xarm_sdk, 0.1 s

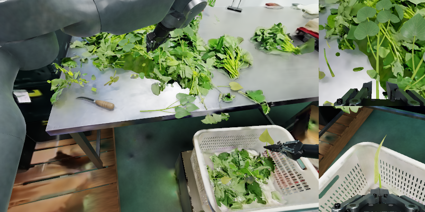R 348 -482 -48, 45 48 -76, 60 -79 -14, 1. L 692 15 194, 45 27 -85, 51 -86 0, 24. Camera 105 41 556, 62 -10 -78, -7 -100 7
right.set_servo_cartesian([347.8, -482.2, -48.2, -169.4, -39.8, 30.4])
right.set_gripper_position(7)
left.set_servo_cartesian([691.8, 15.4, 194.1, 179.8, -31.7, 31.0])
left.set_gripper_position(206)

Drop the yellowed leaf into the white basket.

right.set_servo_cartesian([341.8, -497.6, -57.3, -170.7, -39.5, 31.5])
right.set_gripper_position(13)
left.set_servo_cartesian([691.8, 15.4, 194.0, 179.8, -31.7, 30.9])
left.set_gripper_position(211)
